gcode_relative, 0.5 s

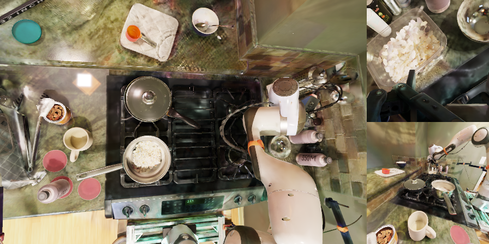R 583 -412 170, -12 -61 -79, -84 49 -25, 90. Camera 444 216 929, 13 -23 -96, -1 -97 23

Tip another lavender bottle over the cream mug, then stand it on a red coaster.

G91 G1 X-59.2 Y-102.8 Z-0.9 A-3.5 B13.6 C5.3 S90.0
